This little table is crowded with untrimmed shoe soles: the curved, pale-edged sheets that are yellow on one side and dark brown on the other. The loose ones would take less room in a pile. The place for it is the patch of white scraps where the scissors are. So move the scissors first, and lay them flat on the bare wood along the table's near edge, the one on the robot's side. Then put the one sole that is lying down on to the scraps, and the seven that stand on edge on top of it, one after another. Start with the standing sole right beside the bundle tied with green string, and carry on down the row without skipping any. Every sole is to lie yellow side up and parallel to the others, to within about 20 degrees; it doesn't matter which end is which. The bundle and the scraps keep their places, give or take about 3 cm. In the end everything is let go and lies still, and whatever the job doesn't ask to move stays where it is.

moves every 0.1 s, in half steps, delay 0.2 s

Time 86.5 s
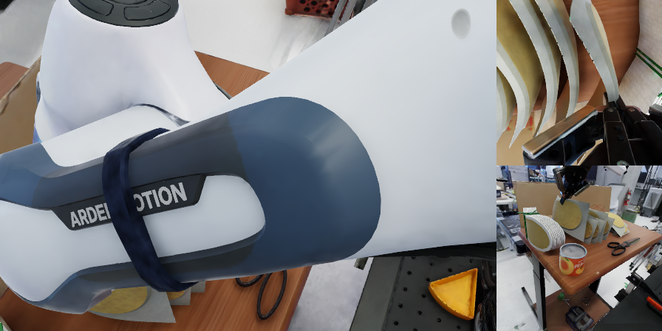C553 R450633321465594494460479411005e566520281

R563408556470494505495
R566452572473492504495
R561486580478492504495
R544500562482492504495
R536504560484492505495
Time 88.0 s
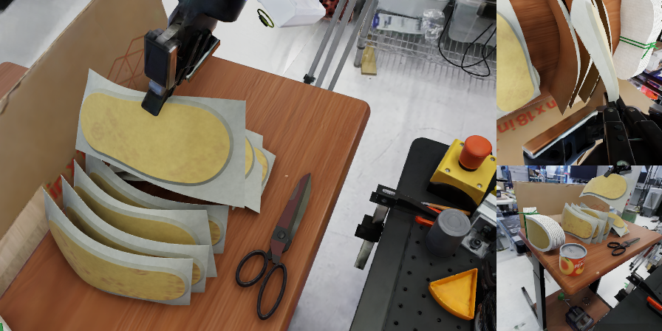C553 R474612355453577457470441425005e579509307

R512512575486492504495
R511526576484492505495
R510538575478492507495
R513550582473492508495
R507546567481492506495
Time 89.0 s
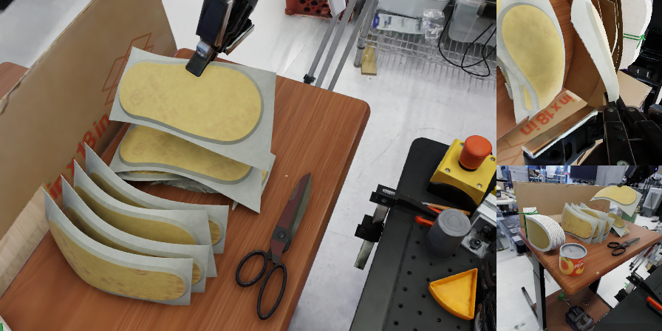C553 R482621376447558438479420443005e566523326

R487566516482494504495
R487554511485494503495
R488546510486494504495
R491540509489494503495
R493536510489494503495
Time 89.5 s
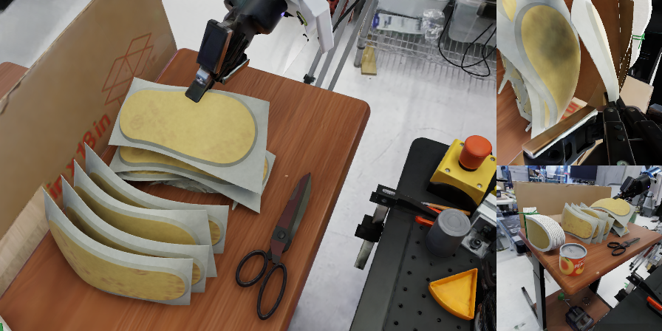C553 R481633377445549432482414453005e560534334

R494532511492494502495
R494530511494494503495
R497530510495494502495
R498530508496494500495
R498526508496494500495
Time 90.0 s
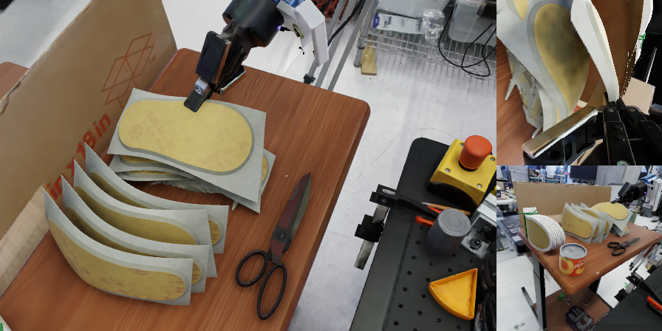C553 R480638377445545430484412456005e559538337

R498520508497496501495
R498514508497496501495
R498512508
R498512508
R498512508
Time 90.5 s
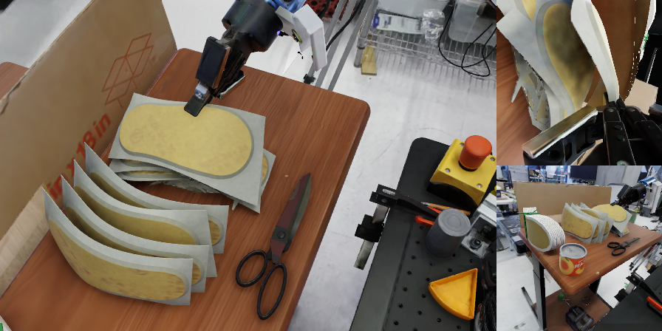C553 R480640377445545429484412456005e558540338

R499512506
R500510504
R499506502
hold
hold
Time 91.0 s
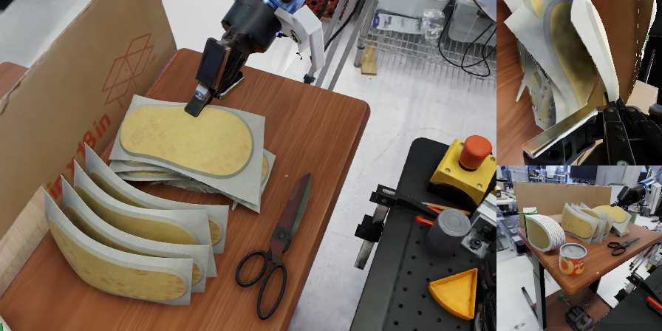C553 R480641378446544428485411457005e558542339

R498496499
R501496498
hold
hold
hold
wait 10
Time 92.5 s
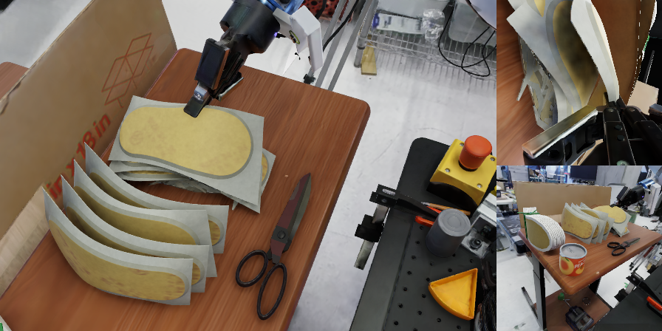C553 R480642378446544428485411457005e557543340

hold
hold
hold
hold
hold
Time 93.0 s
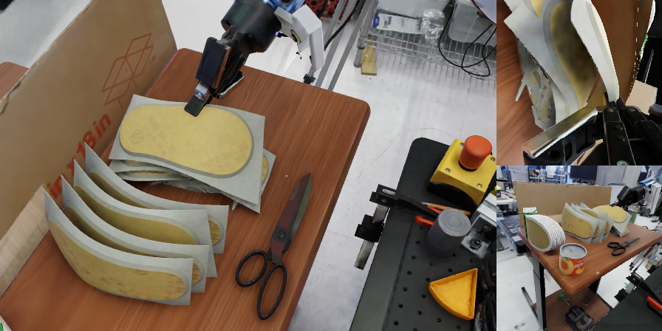C553 R480641378446544428485411457005e558543340

R499502502500500500519
R500502504500500500519
R503504511514500496518
R505504516525500491508
R508506523539498487500
R511504522548498483500
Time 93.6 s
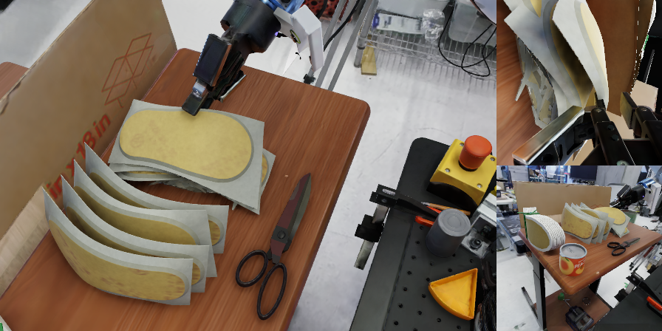C553 R480641379446545429484412456024e557542339

R514504521552496483500
R516504520554496484500
R521496525554496484500
R525488529552498483500
R519446519543498487500
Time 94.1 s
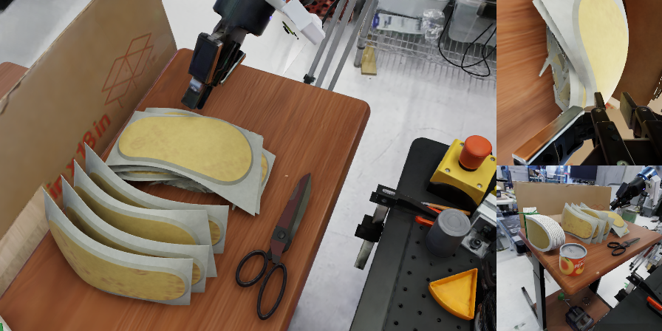C553 R480642383452569445476430433024e557534328

R512408507532498490500
R498408474523500492500
R489422449520502493500
R483448430517504493500
R481476417516504491500
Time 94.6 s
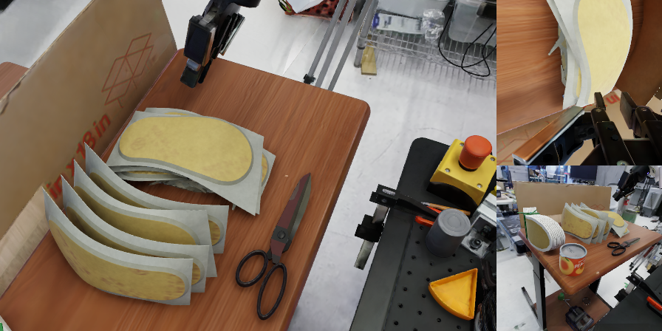C553 R480631384458583463472449418024e561524316

R478492413516504491500
R479500416518506492500
R487500443514504494500
R489498444514504494500
R487496443515504492500
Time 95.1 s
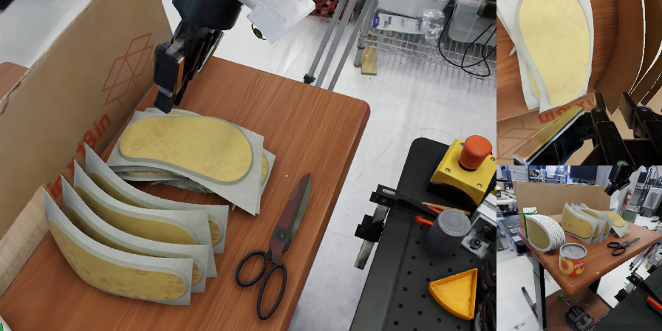C553 R474627368461588472469458415024e567516304

R481496433517506493500
R484494449514504494500
R480494444514504494500
R480494444516504495500
R476494435519506494500
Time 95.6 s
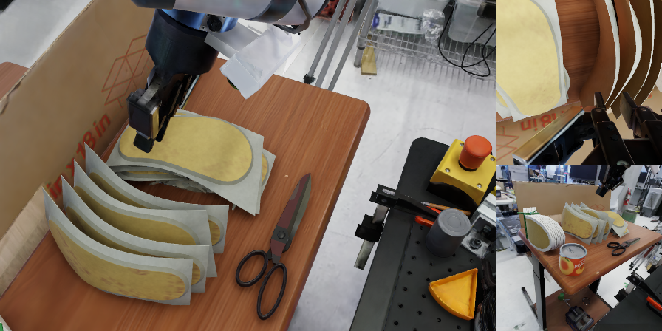C553 R469628354464591480465467412024e570514296

R482494449514504496500
R479494446514504494500
R477496445516504495500
R474496443519504494500
R478496456515504497500
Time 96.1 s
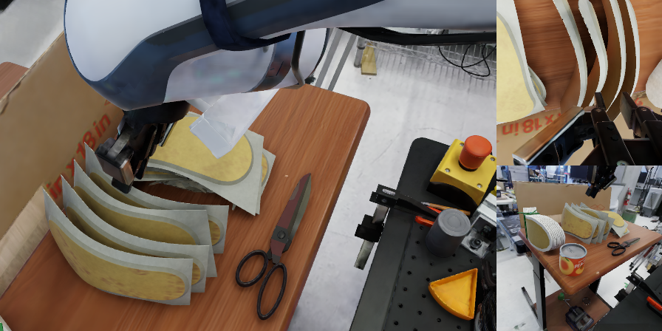C553 R465629341466593487462475411024e571513289

R479504466514504496500
R482510479514504496500
R482514486514502496500
R481514490515502497500
R483510498513502498500
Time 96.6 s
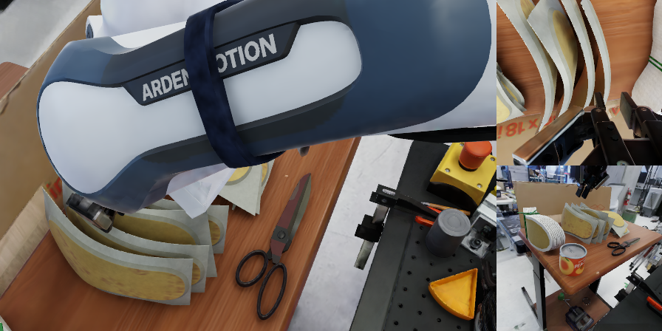C553 R462629329468595493460480410024e573514283

R483512502513502498500
R484510505511500497500
R481510506510500498500
R480510503510500498500
R477512501510500498500
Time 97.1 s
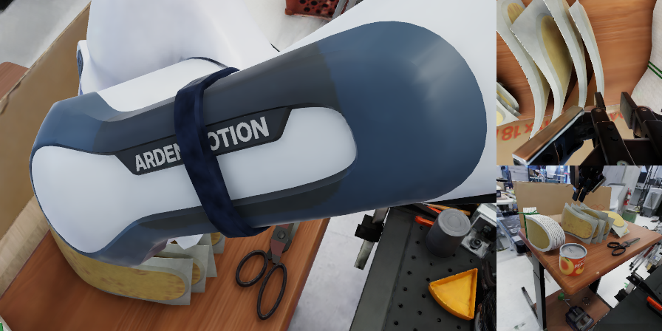C553 R461632326470595496460483410024e572515280

R476512498510500498500
R474510502509500500500
R477504506509500500500
R477502508506500501500
R476498510506500501500
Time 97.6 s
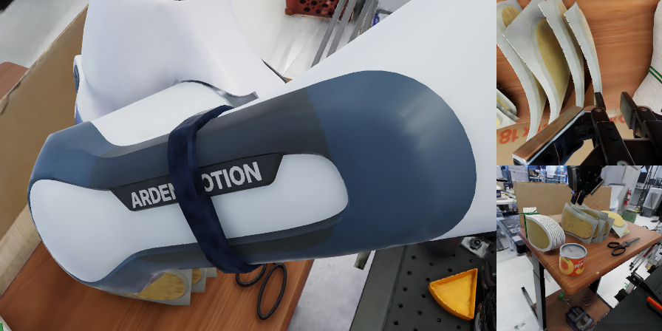C553 R461634324471596498460485410024e571517278

R476498510
R476498510
R481500510
R488502510
R494502508
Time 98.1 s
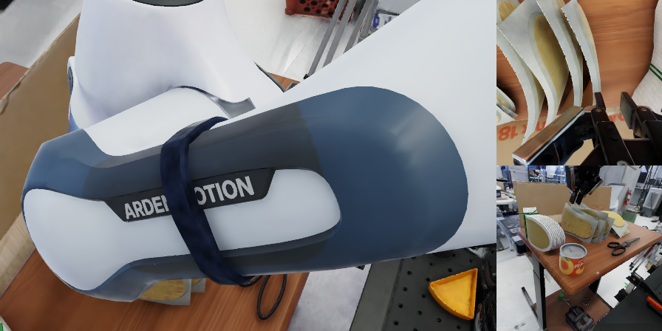C553 R459634324470595499460487409024e570517277

R497500505
hold
hold
R502498496
R503498495
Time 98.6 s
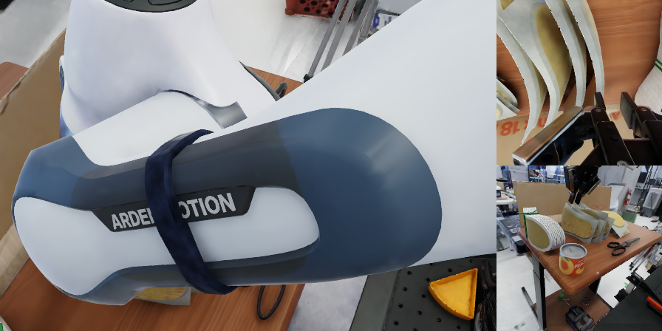C553 R458634326470596501460489409024e568519276

R503498495
R502498496
R504498497
R504498497
R504498497
R504498497
R504498497
R504498497
R504498497
R504500497
R505502498
R505502498
R504502500
hold
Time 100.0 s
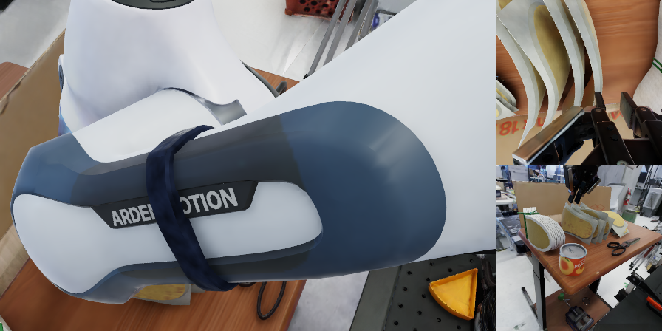C553 R458634325470595501460488409024e569519277

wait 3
R496514503
R494528503
R490540506
R486542509
R483540511
R480532512
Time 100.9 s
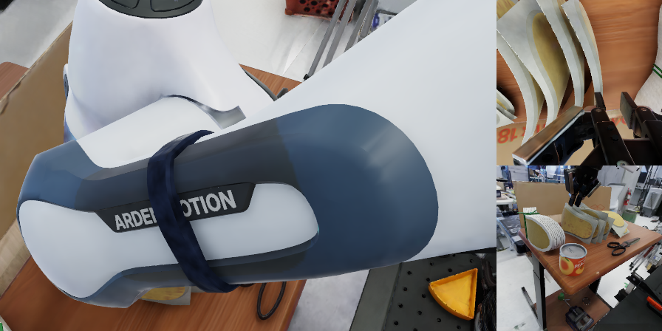C553 R459637324471596499459487410024e568519278

R477528513
R474526511
R474526511
R472528510
R473530513
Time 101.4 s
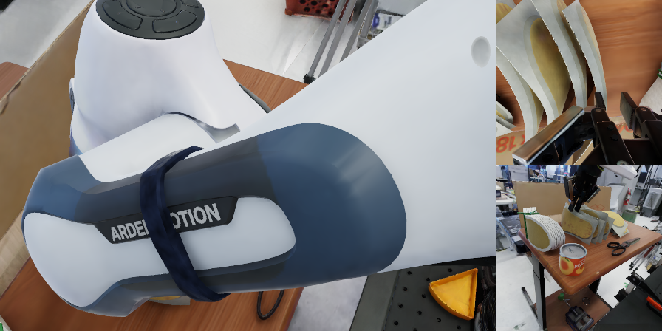C553 R459641324472596499459487410024e566520278

R473526513
R475520514
R477516513
R478512511
R478512511
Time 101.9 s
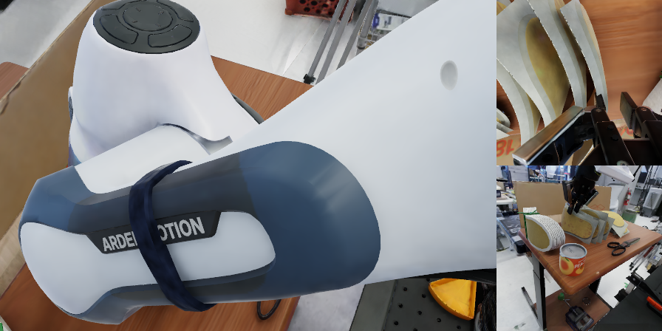C553 R458643324472596499459487410024e564522278

R478512511
R483512511
R488510510
R493506505
hold
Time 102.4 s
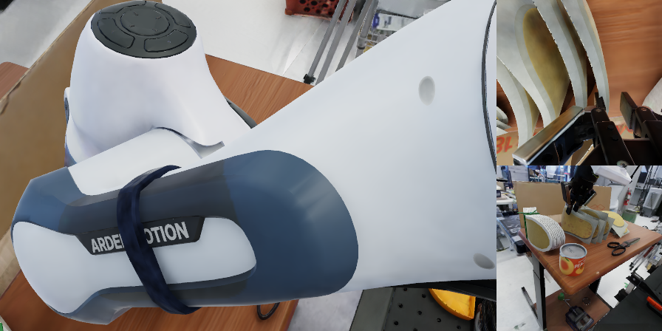C553 R456644325471596500459487409024e563524277

hold
R501494498
R503494499
R504496497
R504496497
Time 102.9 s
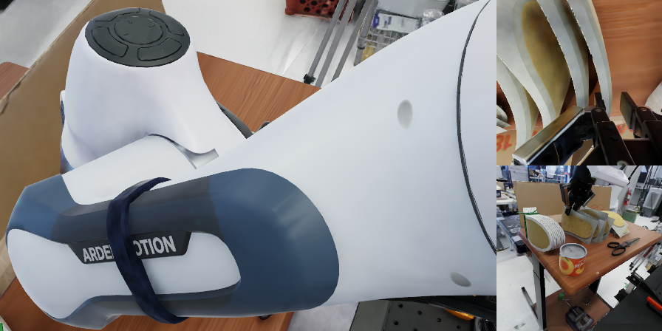C553 R455645326470596501460488409024e562525276

R504496497
R504496497
R504496497
R504496497
R504496497
R505498498
R505500498
R507502499
R507502499
R504502500
hold
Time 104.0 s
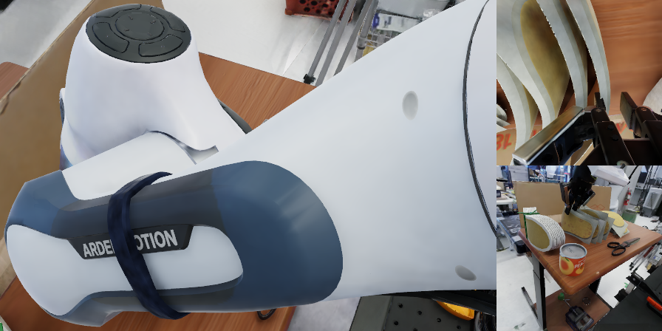C553 R455645326470595501460488409024e562525277

hold
hold
R501500498500500500476
R501500498500500500476
R501496498495500502480
R499494497488500505490
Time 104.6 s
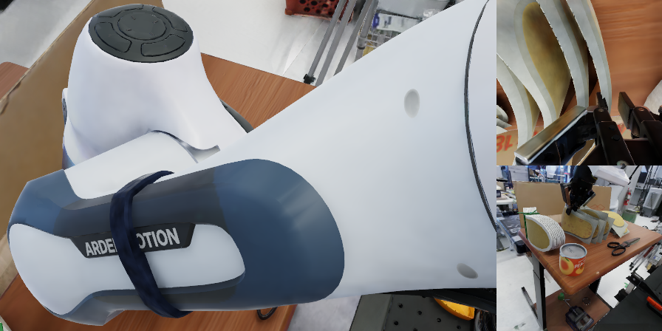C553 R455645326470595500459488409015e562524277

R502456496486500506495
R505416496483500507495
R509374491480500507495
R517348489477498508495
R531342501473498508495
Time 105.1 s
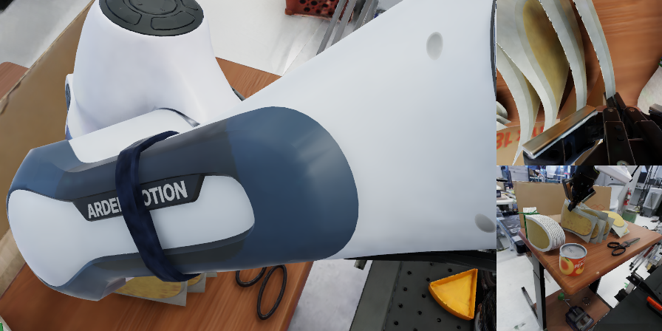C553 R455639326467594496460482410005e565521280

R544350512469500506495
R554400536469500506495
R558444556470500505495
R558480570473496504495
R541498554480496503495
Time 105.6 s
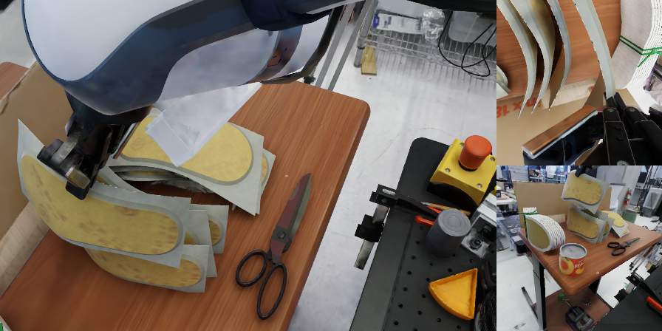C553 R458613330460590482463466414005e579509291

R532502555482496504495
R527504555481496506495
R530506566480496507495
R520504556484498505495
R521506563484498505495
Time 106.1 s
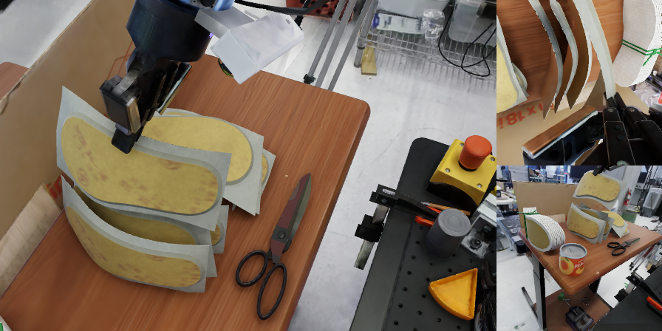C553 R468612343458585469466454418005e582506300

R517508566484496505495
R517510577481496506495
R510510566486496504495
R510514574486496504495
R510516574485496503495
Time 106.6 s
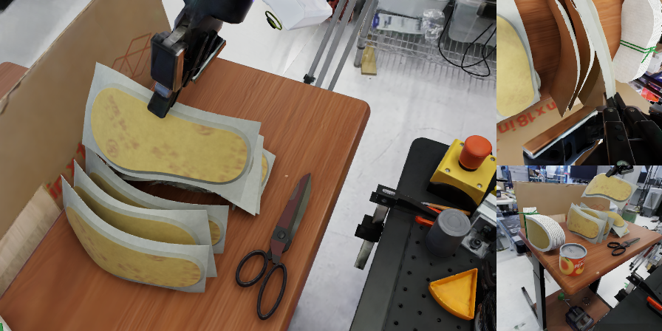C553 R476612355454578458471442424005e580507306

R515518583482496504495
R510518571486496501495
R507534572480496503495
R505548571475496505495
R505558571473494504495
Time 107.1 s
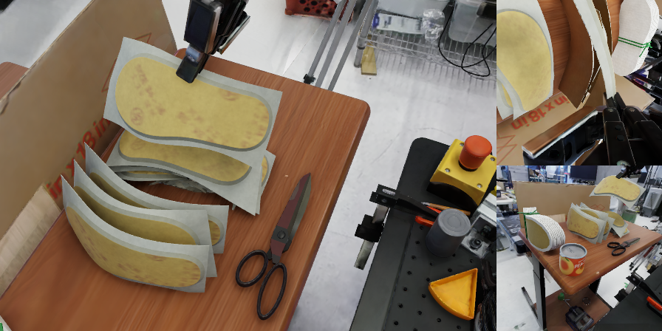C553 R482612367451571449475432430005e575512314

R499584561470494505495
R490598544470496505495
R481604526470496505495
R480588516477494501495
R480578512479494500495
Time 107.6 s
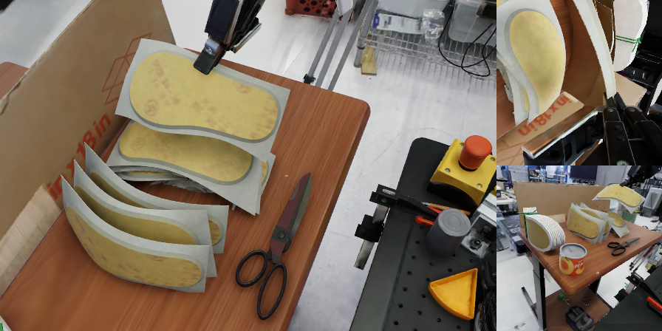C553 R485620376446556437482420444005e567522326

R481564510484496500495
R482556508485496499495
R486552509487496500495
R489546508489496499495
R491544509489496499495
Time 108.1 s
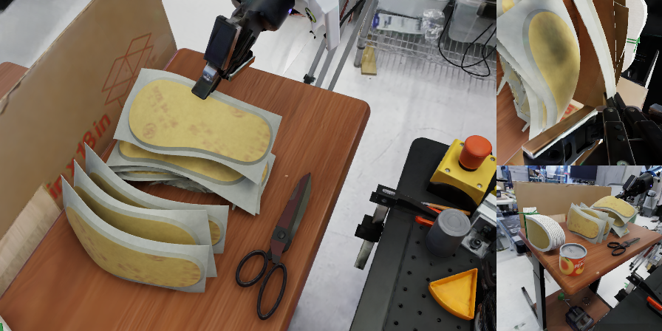C553 R483631377445547431485413452005e561533334

R492538507490498497495
R492538507493498496495
R493538505495498497495
R493538505495498497495
R494532506495498497495
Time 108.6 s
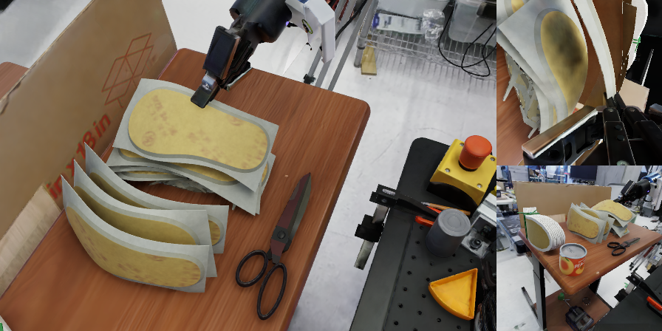C553 R483636377445544429486412456005e559537337

R494528506496498495495
R496524507496496495495
R494520506496496495495
R495520504496498495495
R497522505496498495495
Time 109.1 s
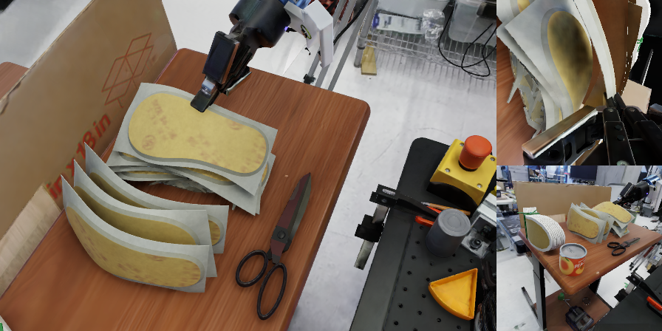C553 R482637377445544429486411456005e559539337

R498520504496498495495
R496514503
R496506503
R496502503
hold
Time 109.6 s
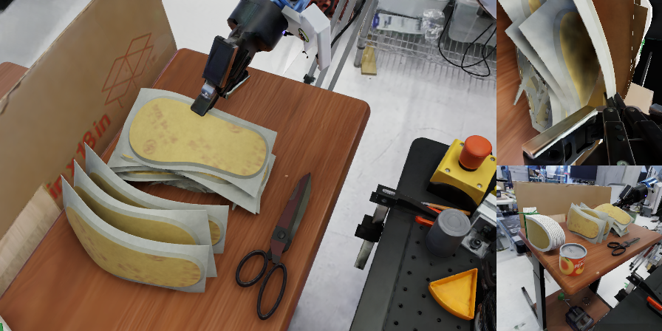C553 R482640378446543427486411457005e558541339

hold
hold
hold
hold
R502500501502502501519
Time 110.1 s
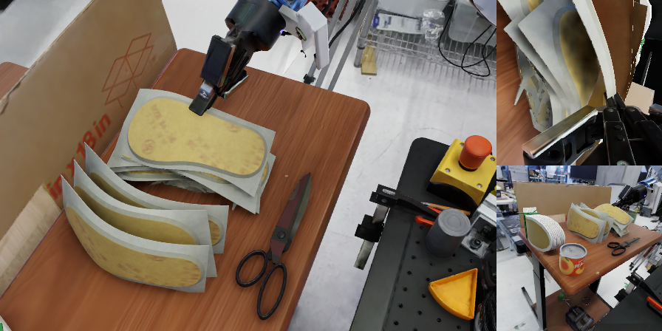C553 R482640378447543427485411458005e557542339

R502500501502502501519
R504502509514502496518
R506502514528502490508
R509500516542500486500
R516496513550498484500
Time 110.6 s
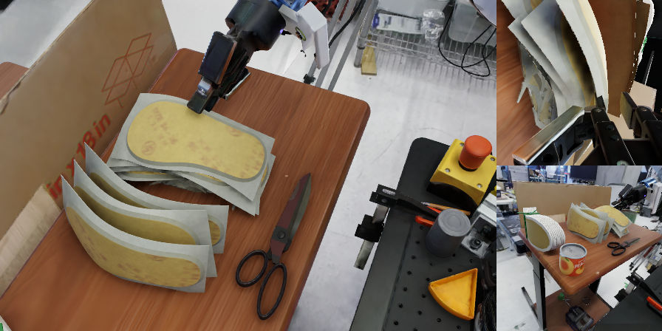C553 R482641379446545429484412456024e557542338

R520490509553496481500
R526490507555496482500
R531480510555496482500
R535472514552496483500
R528432495542496486500
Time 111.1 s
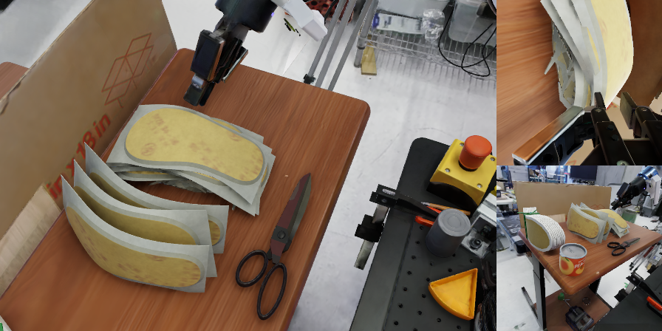C553 R480642385452570447475431432024e556535328

R519394476530498491500
R505404444523500492500
R499430418519502494500
R497462401517504493500
R506488417513502493500
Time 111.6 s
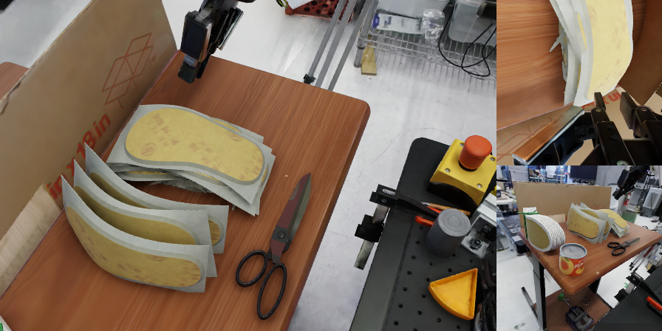C553 R479629385459584466470452418024e560524314

R509500416511502492500
R508504418514504491500
R503502413516504491500
R507498427513502493500
R504498420513502493500
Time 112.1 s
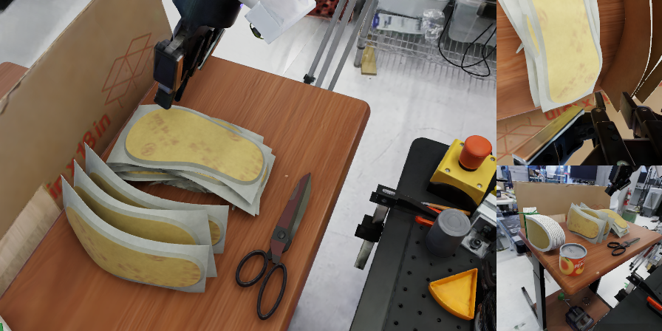C553 R473627370461589475466461414024e565517303

R504498420515504492500
R502500415516504491500
R506500429513502493500
R503500427513502493500
R505502428515502492500
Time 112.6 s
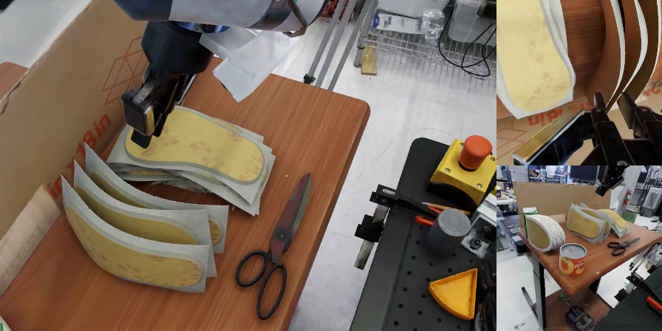C553 R468628355464592485461471412024e569515293

R502502424515502492500
R505502435513502493500
R507508445511500492500
R508514459510500494500
R510518469510500494500
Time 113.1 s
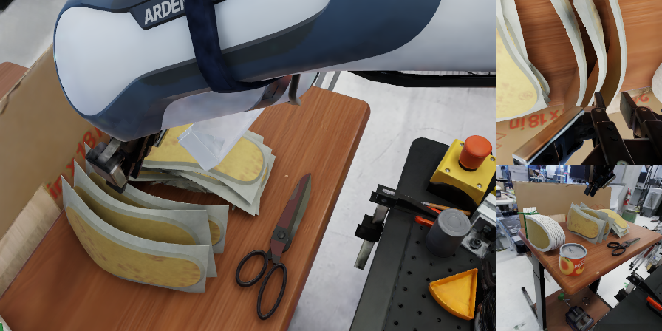C553 R464628340467594494458479412024e571515285

R511520476513500493500
R513518484510500494500
R513518489510498494500
R513518493507498495500
R514518496507498495500
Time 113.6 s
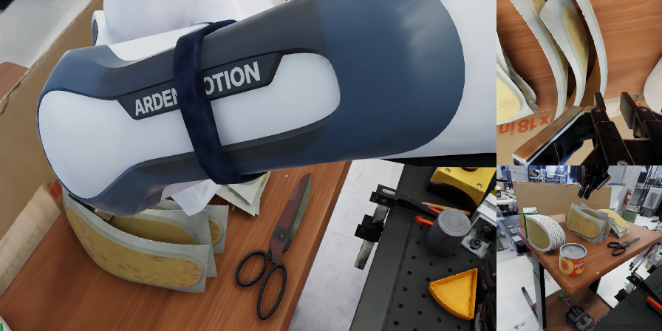C553 R462630333468595497457483412024e571516280

R512518495507498495500
R509520491506496497500
R506520489506496497500
R506516492506496497500
R506512497505498498500
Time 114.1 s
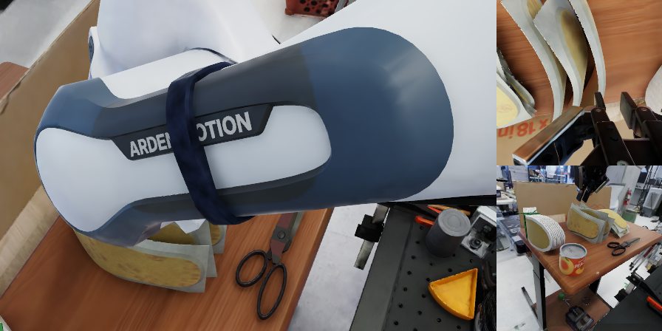C553 R462633331469595499456485411024e570517278

R507506499
R509504500
R509504500
R509504500
R509504500
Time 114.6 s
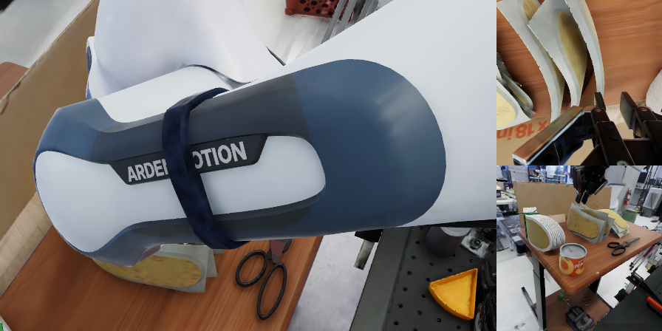C553 R462634331470595501456487411024e569518277

R509504500
R509502500
R506500501
R504498500
hold
hold
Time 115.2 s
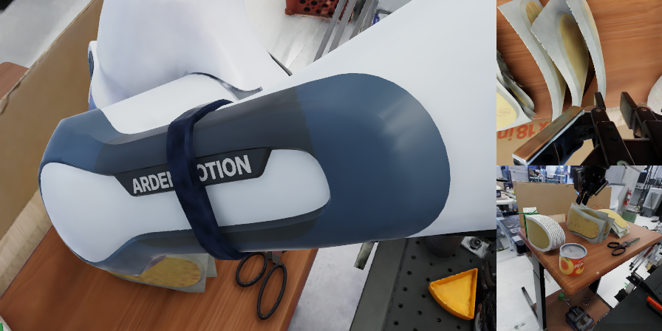C553 R463635331470595502457488411024e570518277

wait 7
R497514501
R495528502498498499500
R491540504
R486546504
R483546507
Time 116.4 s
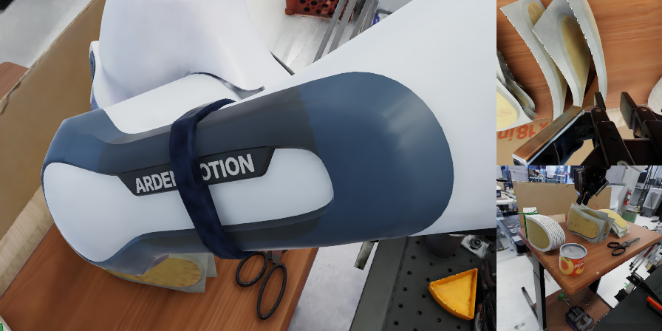C553 R463635330471596502457488410024e570518277

R480536507
R476532507
R474530506
R469532506
R469534506
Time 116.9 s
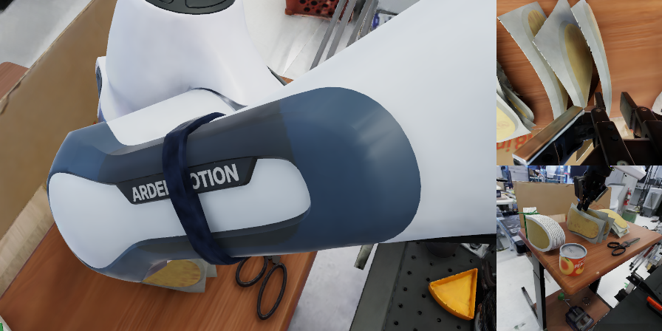C553 R464640330472596500458488410024e568519277

R471536507
R473530508
R475526509
R476520507
R476518507
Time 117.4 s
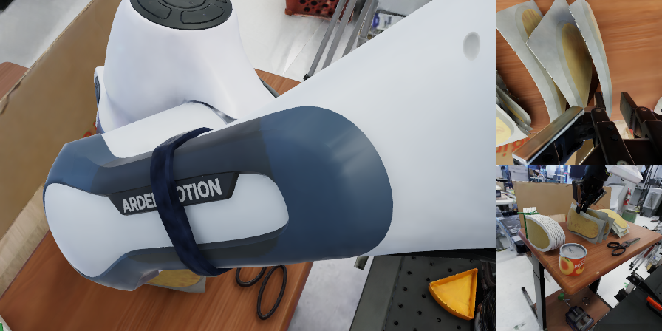C553 R463643330472596501458488410024e566521277

R477516506
R477518506
R480516507
R487514507
R493508505
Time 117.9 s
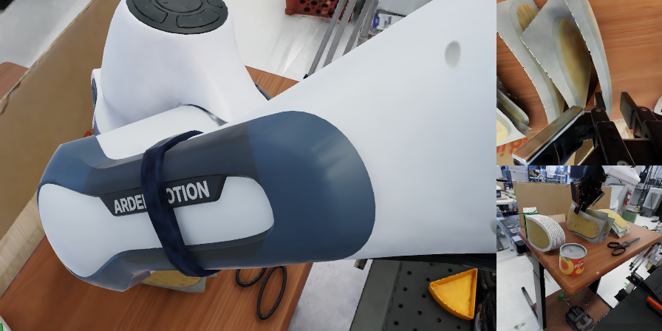C553 R461644330471596500458487410024e564522277

hold
R499496497
R502494496
R502494496
R504496497
